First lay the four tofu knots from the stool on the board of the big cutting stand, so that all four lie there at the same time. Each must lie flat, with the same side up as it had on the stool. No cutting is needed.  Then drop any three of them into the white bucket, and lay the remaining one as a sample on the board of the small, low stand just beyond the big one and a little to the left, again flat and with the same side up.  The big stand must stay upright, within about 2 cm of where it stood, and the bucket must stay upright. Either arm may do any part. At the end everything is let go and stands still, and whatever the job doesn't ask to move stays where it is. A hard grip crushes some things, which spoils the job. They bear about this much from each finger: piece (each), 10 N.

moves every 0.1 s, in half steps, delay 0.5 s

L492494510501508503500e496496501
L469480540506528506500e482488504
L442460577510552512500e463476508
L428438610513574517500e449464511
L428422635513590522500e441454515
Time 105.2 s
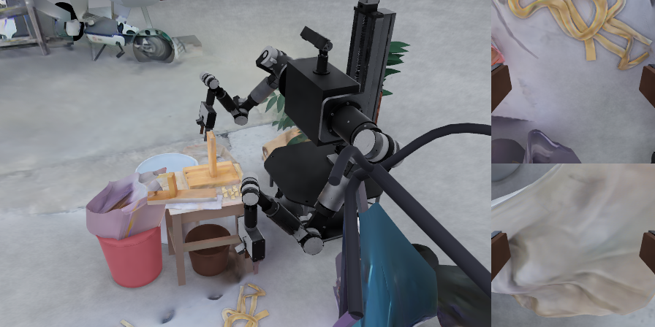C534 R445796746479597490466502594075e494790791 L506792516502600497464503593074e559778532

L440410655513600524500e436448517
L462406658511604523500e438442518
L483408653509602522500e442442519
L503418637506594519500e448444520
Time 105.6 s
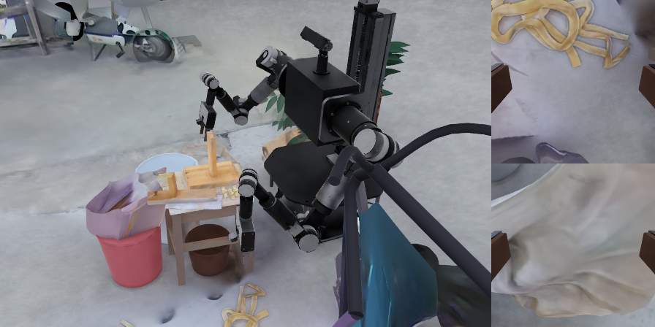C534 R445796746479597490466502594075e494790791 L497786529495600504494496600074e554774533

L516434614503580516500e457450519
L520450586502560511500e467460514
L515470548500534506500e482476508
L507488517499512504500e492490504
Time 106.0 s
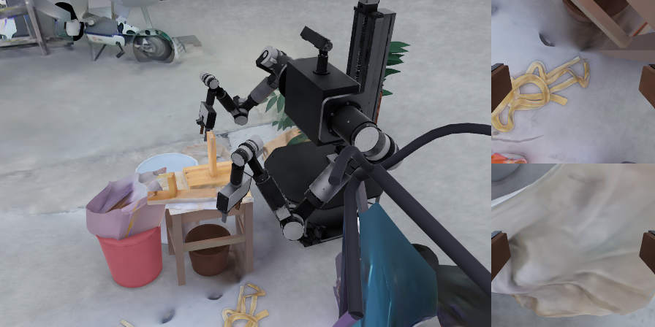C534 R445796746479597490466502594075e494790791 L486767562488597521566492574074e542763536

L501498503
hold
hold
hold
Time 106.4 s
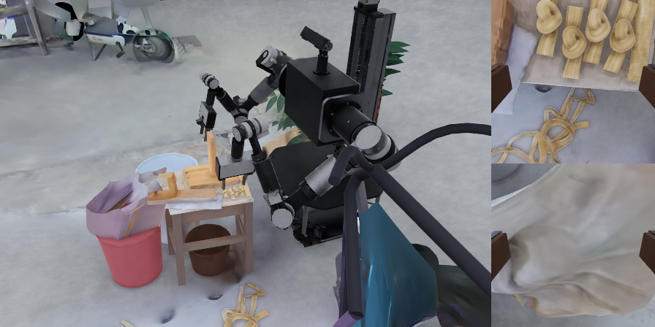C534 R445796746479597490466502594075e494790791 L489754584492595530595499530074e533754540

L500500500500500500460
L500498500500500500460
L500498500500500500477
L500500500500500500491
hold
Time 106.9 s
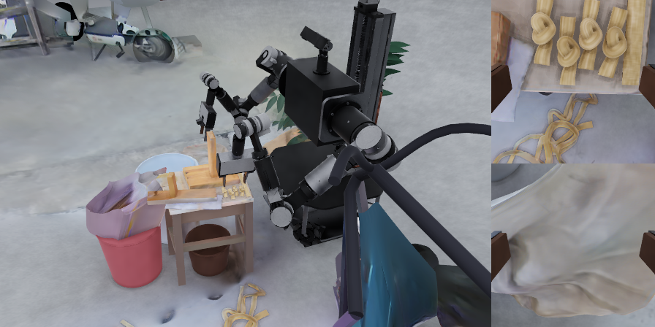C534 R445796746479597490466502594075e494790791 L490753586491595529596500527074e533753540

hold
hold
hold
L497512501
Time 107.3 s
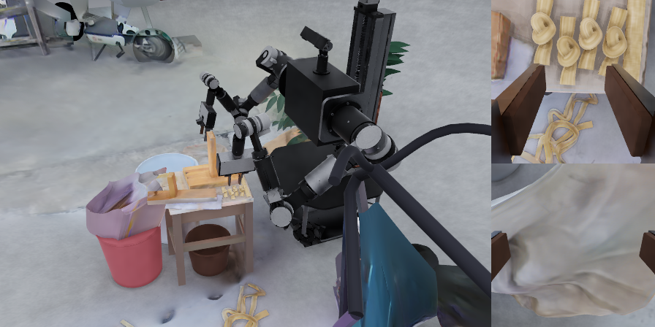C534 R445796746479597490466502594075e494790791 L490753586491595529596500527033e533753540

L496522501500502500500
L496526499
L494526498
L494528498
L496528499501502498500
L498526499
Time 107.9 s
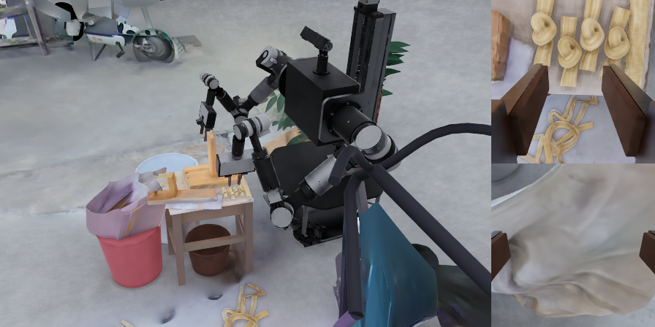C534 R445796746479597490466502594075e494790791 L489755586491595530596500526030e533754540

L496526499
L498524499
L500520500
L500518500
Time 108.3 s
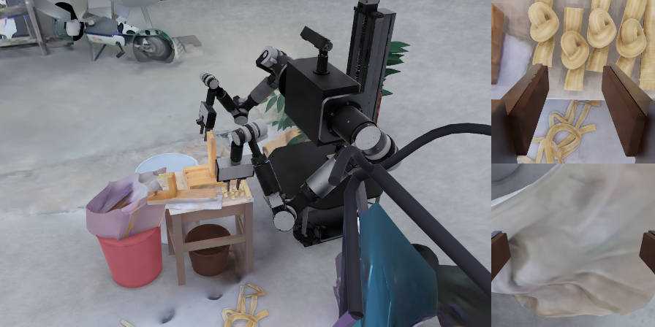C534 R445796746479597490466502594075e494790791 L488760586492595530597500526030e536757539

L500514500
L500508500500502500495
L500504500500502500495
L500502500500500500495
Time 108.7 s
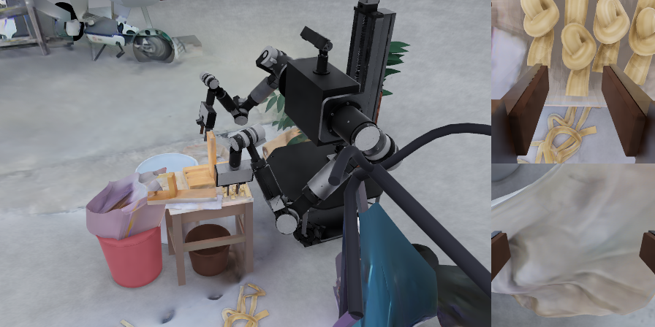C534 R445796746479597490466502594075e494790791 L487765586492595530597500525030e538760538

L500502500500500500495
L500502500500500500495
L501500498500500500495
L500500500500500500495
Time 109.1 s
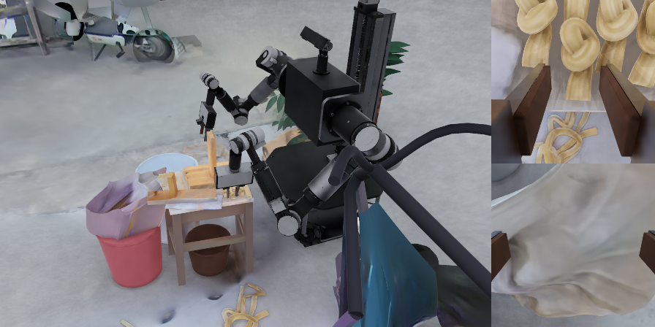C534 R445796746479597490466502594075e494790791 L487768586493595530597500525027e539761537

L500500500499500502495
L500500500500500500495
L500500500500500500495
L499500491500510500500
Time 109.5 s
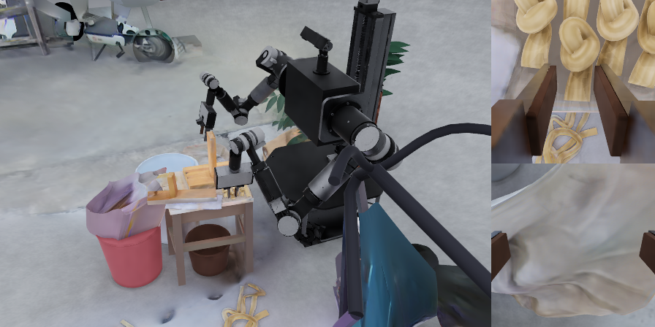C534 R445796746479597490466502594075e494790791 L487768586493595530597500525020e539761537

L496500482500518500500
L494500481500516500500
L495500483500516500500
L497500486500512500500
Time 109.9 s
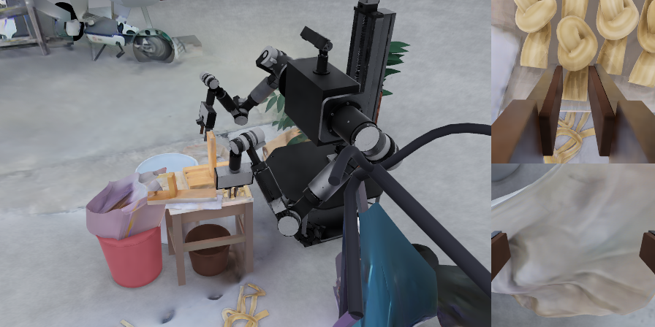C534 R445796746479597490466502594075e494790791 L487768585493595530597500525013e539761537

L496500488500508500500
L498500493500506500517
L501498498499502502517
L500498500499500502505
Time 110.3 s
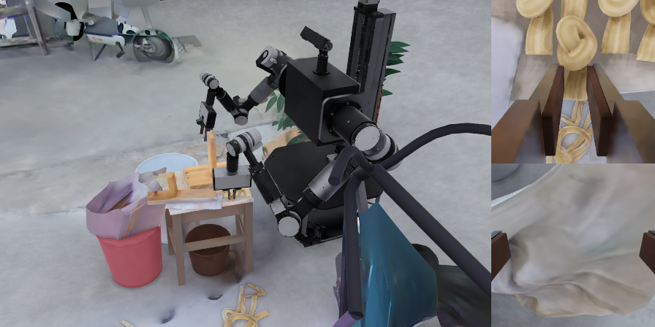C534 R445796746479597490466502594075e494790791 L487768582496595531599500513013e539760534

hold
hold
hold
L500490500
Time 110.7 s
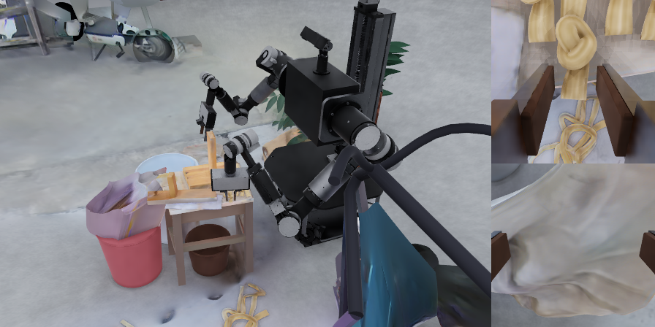C534 R445796746479597490466502594075e494790791 L486768581498595531600500507026e539758533

L500478500
L496478505500498500500
L493480512500494500500
L491488518500492500500
L490496522500492500500
L493500514
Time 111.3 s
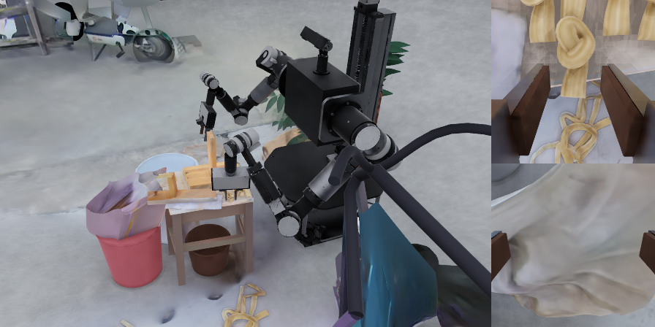C534 R445796746479597490466502594075e494790791 L486767580498595531600500507029e538758533

L494500511500496500500
L493500514500494500500
L494500517500494500500
L495500515500494500500
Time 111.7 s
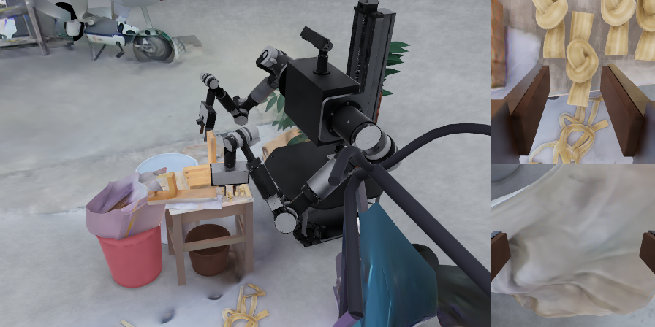C534 R445796746479597490466502594075e494790791 L485763583496595531599500512029e536755535

L493500512500494500500
L493500512
L496500511500496500500
L497498509
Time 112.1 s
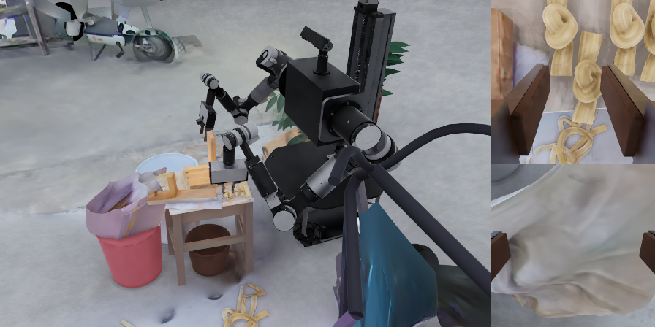C534 R445796746479597490466502594075e494790791 L483763586495595530599500516029e535755537

L497496509e496492494
L495496507e496490492
L496498505500498500500
L497498508
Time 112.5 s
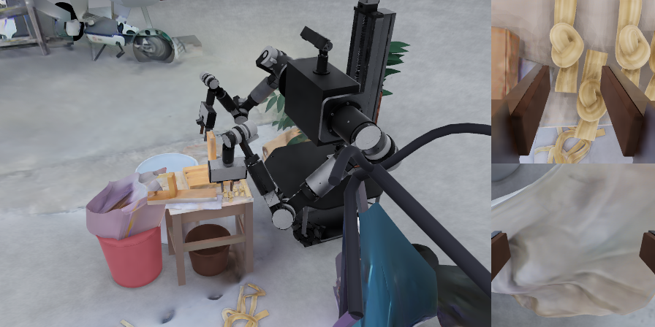C534 R445796746479597490466502594075e494790791 L482764589494595530598500519029e534755539

L498498506
L497498503500498500500
L494492511
L491486518
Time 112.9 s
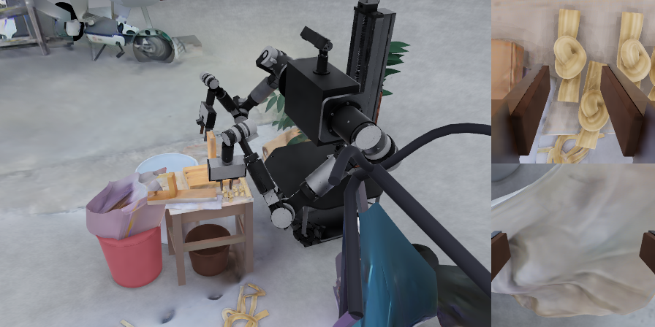C534 R445796746479597490466502594075e494790791 L481763591494595530598500521029e533754539

L496492511e492486497
Le499492491
hold
hold
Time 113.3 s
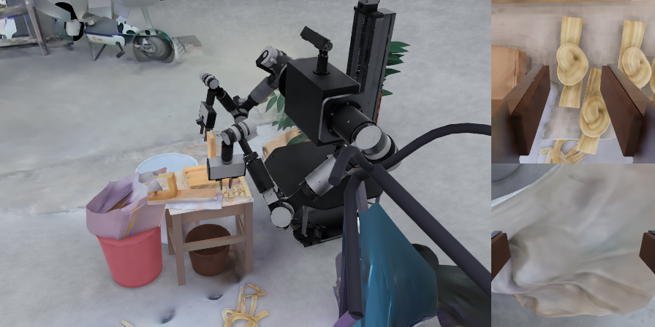C534 R445796746479597490466502594075e494790791 L481762592493595530597500522029e533754540

hold
L499510502500492500500
L498520506500484500500
L498524506500488500500
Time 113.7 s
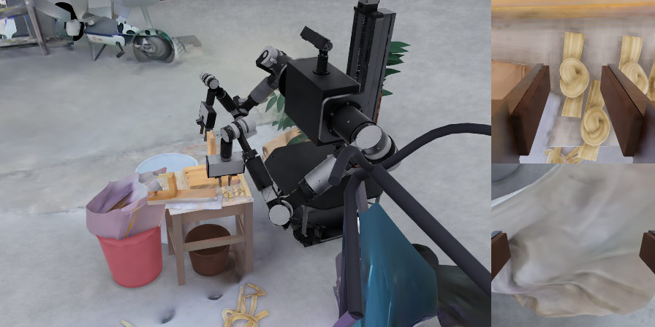C534 R445796746479597490466502594075e494790791 L480761594493595530597500522029e532752540

L501522504
L501514503500498500500
L499514502500498500495
L499516502500498500495e505502487
L499510502500500500495e502498488
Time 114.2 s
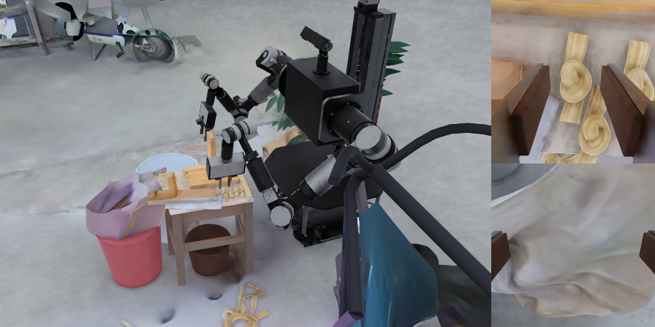C534 R445796746479597490466502594075e494790791 L479764595491595530596500529029e533754541

L501502498498500499495
L500500500500500500495
L500500500500500500495
L500500500500500500495
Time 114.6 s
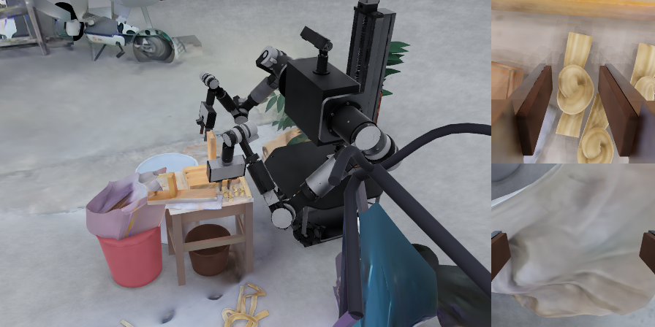C534 R445796746479597490466502594075e494790791 L479767595490595530595500531026e534756541

hold
L501490498
L501478498
L501474498
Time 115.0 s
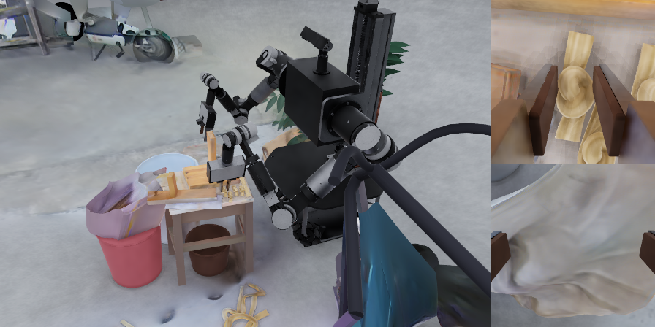C534 R445796746479597490466502594075e494790791 L479768595490595529595500531019e534756540

L501476498
L500474500
L500474500
L498486499
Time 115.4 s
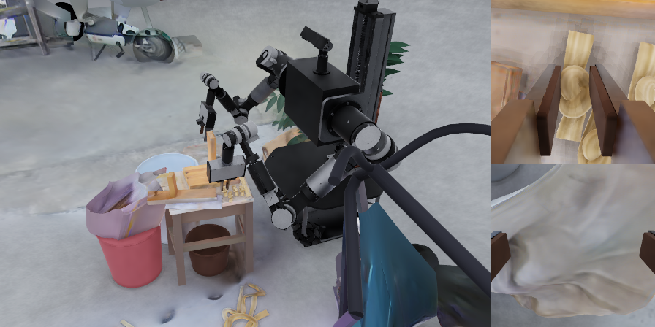C534 R445796746479597490466502594075e494790791 L479766595490595529595500531016e534756540

Le499492491
Le499494491
hold
hold
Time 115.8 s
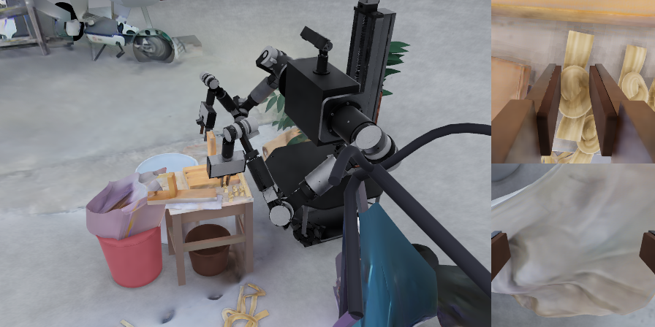C534 R445796746479597490466502594075e494790791 L480761595490595529595500531015e532752540

hold
L505498510500490500500
L508496520500478500500
L508496524500476500500
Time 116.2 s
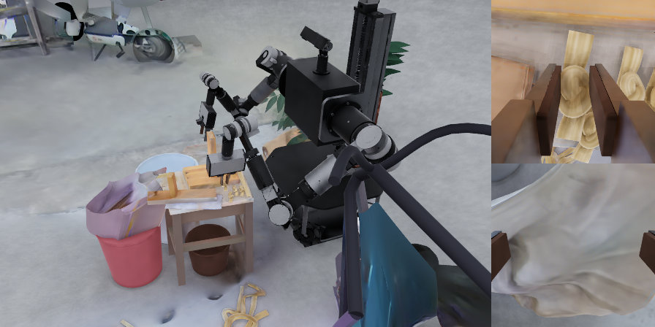C534 R445796746479597490466502594075e494790791 L479760595490595529595500531015e531751539

L508496524500476500500
L508496524500476500500
L509496527500476500500e495496507
L509496527500476500500e496492501
L507494522500478500500
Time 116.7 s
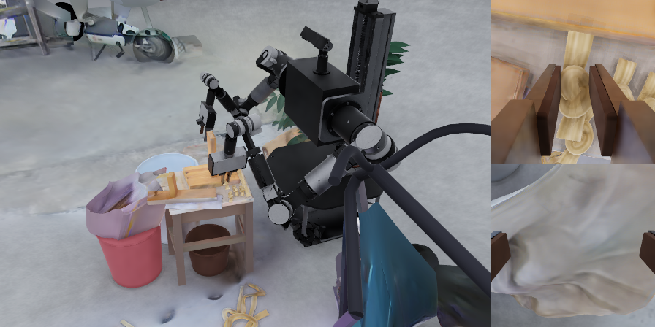C534 R445796746479597490466502594075e494790791 L480759597487595528591500542015e531752542

L507494522500478500500
L508496524500476500500
L510496525500476500500e494492511
L510496525500476500500e492488505
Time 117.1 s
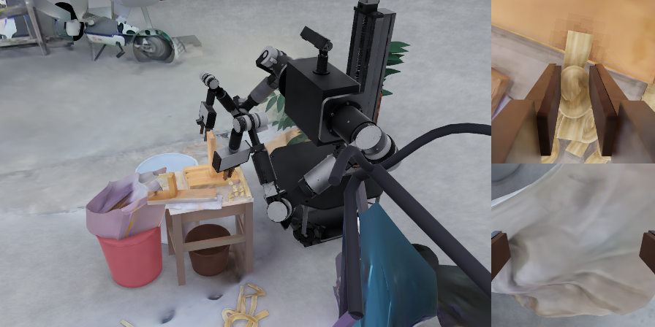C534 R445796746479597490466502594075e494790791 L482759602483595526582500557015e531753545

L507496522499476502500
L508494524500476500500
L510496525500476500500
L508496526500478500500e492490516
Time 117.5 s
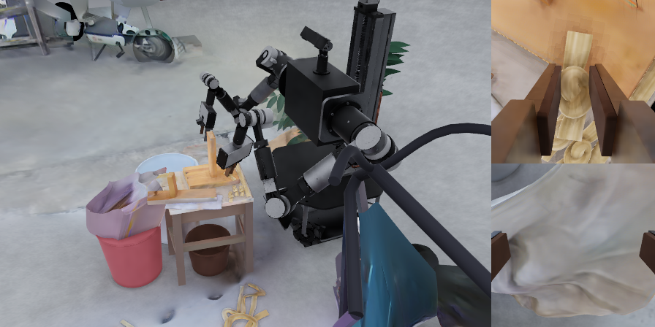C534 R445796746479597490466502594075e494790791 L484757608478595521569500573015e529753551

L508496524500476500500e491486514
L509494522499476502500
L508494526500476500500
L508496526500476500500
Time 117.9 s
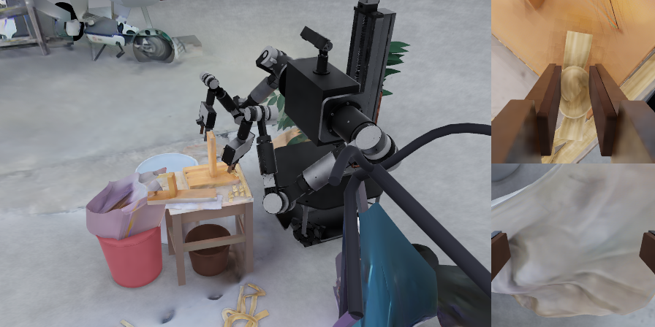C534 R445796746479597490466502594075e494790791 L486756613474595516553500585015e528751555

L506498525500474500500e492488527
L501498526500470500500e491484524
L497496525500470500500
L497498526500470500500
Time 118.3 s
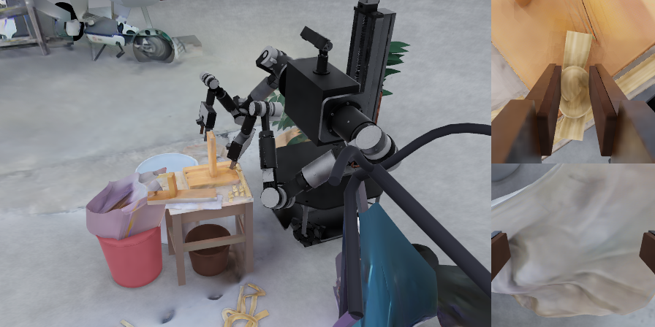C534 R445796746479597490466502594075e494790791 L487755618471595511536500593015e526750560

L495500526500468500500
L491502524500468500500e492482527
L486504521500468500500e490478516
L482504515500470500500
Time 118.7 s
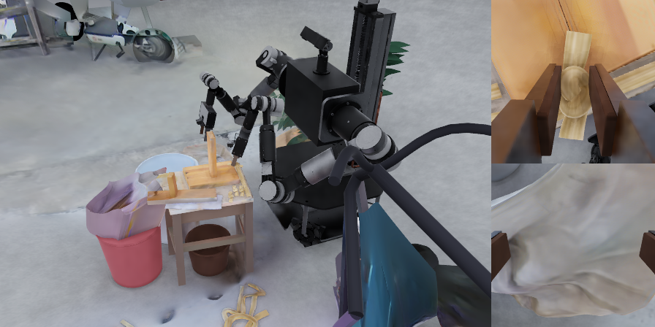C534 R445796746479597490466502594075e494790791 L488755623470595504515500599015e525747568

L481508510500476500500
L479510505500482500500
L478512503500486500500e494486494
L478512501500488500500
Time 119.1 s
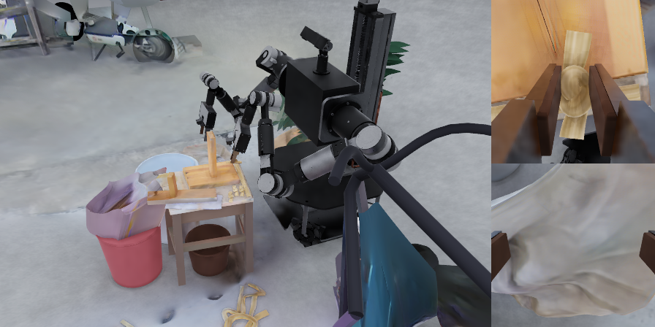C534 R445796746479597490466502594075e494790791 L486755628470595497490500599015e524745575

L480516497500490500500
L484520498500492500500
L490518498
L494514498e498498487
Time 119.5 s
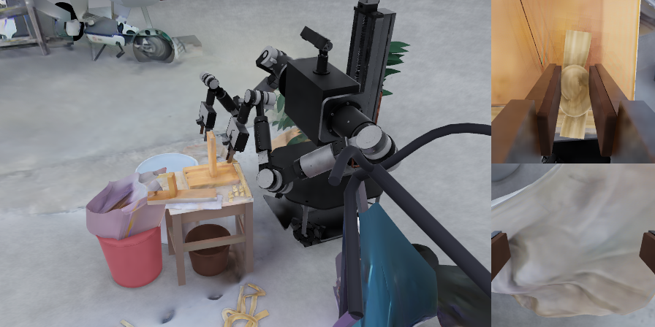C534 R445796746479597490466502594075e494790791 L482757630471595492473500596015e523743578

L499508497500500500514e496496488
L499502497500500500514
L500500500500500500505
hold
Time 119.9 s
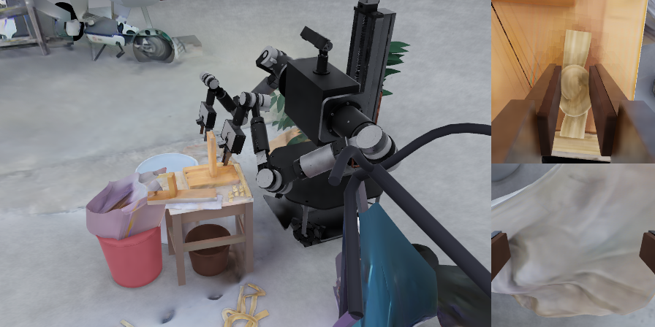C534 R445796746479597490466502594075e494790791 L478760630471595490466500594015e523742577

hold
hold
L504492501
L509482503
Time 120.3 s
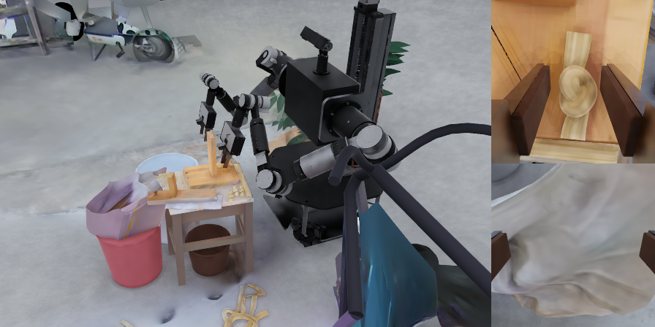C534 R445796746479597490466502594075e494790791 L477762630471595490466500594029e522742575

L511478504500504500500
L512480502500506500500
L513482498500512500500
L514482497500520500500
L514484490499526502500e491486465
L515484488499528502500e492486459
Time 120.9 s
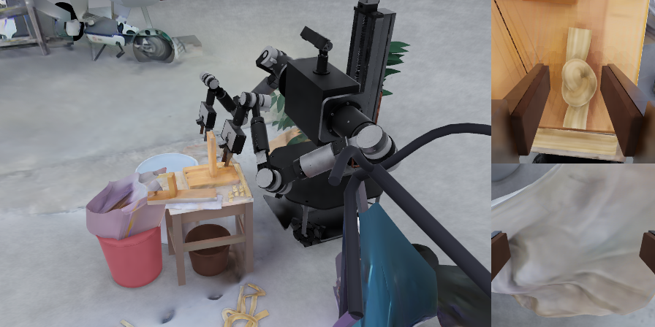C534 R445796746479597490466502594075e494790791 L479759630471595490467500594029e522741576

L514486486500530500500
L513488488500532500500
L514486486500532500500
L516486486500532500500
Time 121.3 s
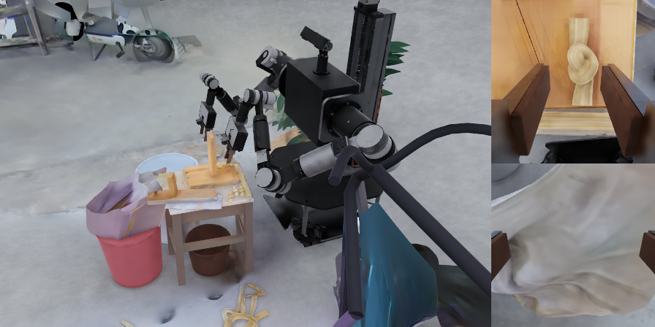C534 R445796746479597490466502594075e494790791 L482755630470595494478500598029e521740574

L515486488500530500500
L513486488500530500500
L507492492500518500500
hold
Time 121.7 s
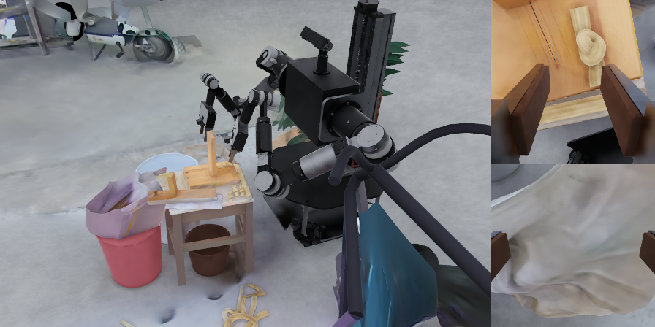C534 R445796746479597490466502594075e494790791 L485753628469595500499500600029e520738567

hold
hold
L499502497e501500498
L498506493498506499500e501500492
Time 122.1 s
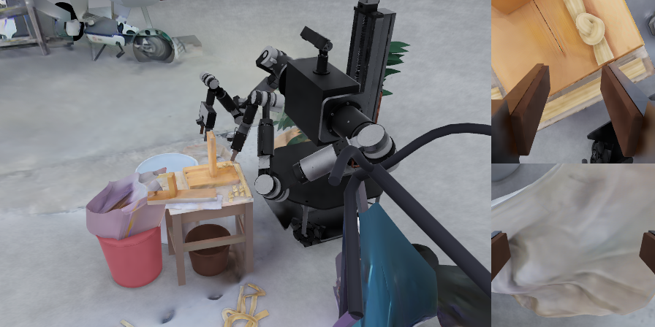C534 R445796746479597490466502594075e494790791 L488750625470595507523500597029e520737561

L498510489496512499500e502500484
L496512482495516496500e503498475
L494514475494522494500e503498467
L494518468494526494500e506500460
L496520464496530494500e509500452
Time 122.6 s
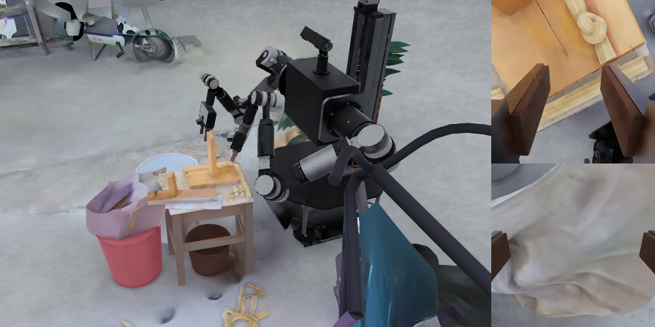C534 R445796746479597490466502594075e494790791 L488750624471595508526500597029e521737559

L495520460496534494500e509498446
L495518456496534494500e512496445
L495518454498536493500e513494441
L495516454500538494500e515494440
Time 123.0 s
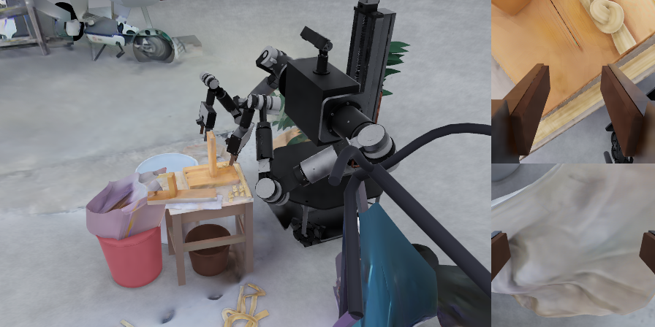C534 R445796746479597490466502594075e494790791 L487753620475596508540502592029e521737553

L496514452499538496500e517492440
L499512451501538496500e520492439
L499510451503538497500e522490438
L499506451504536499500e524490441
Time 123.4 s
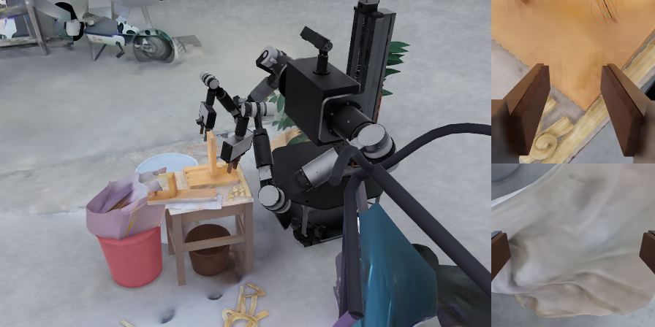C534 R445796746479597490466502594075e494790791 L486757612482598512563502577029e523736542

L498502453506534500500e525490443
L499500457508532501500e525488448
L500498460508528503500e524488451
L500498464506524502500e522488457
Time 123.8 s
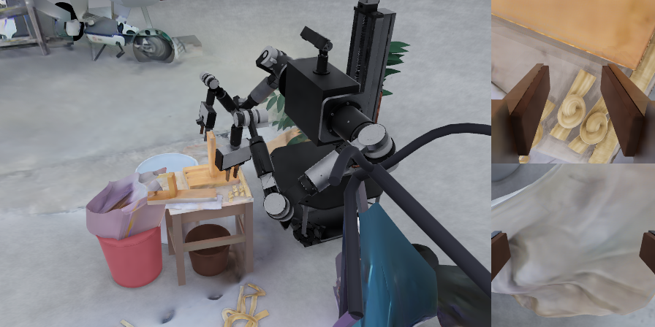C534 R445796746479597490466502594075e494790791 L486760602490598517584499554029e527734529

L501496468505522504500e519488464
L499496472505520504500e518492468
L499496478505516504500e515492476
L499496485503510503500e511494481
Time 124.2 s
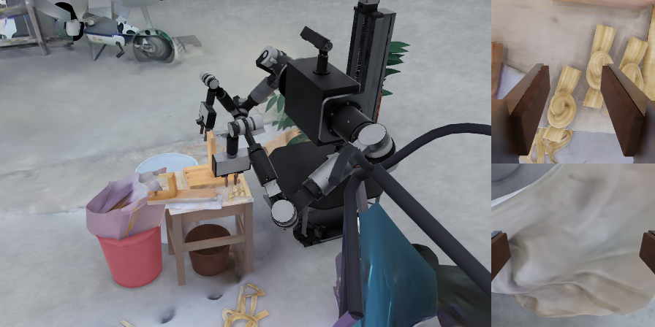C534 R445796746479597490466502594075e494790791 L486760592495597524595498530029e532732518

L502498490e506496489
L499500496e503500497
hold
hold
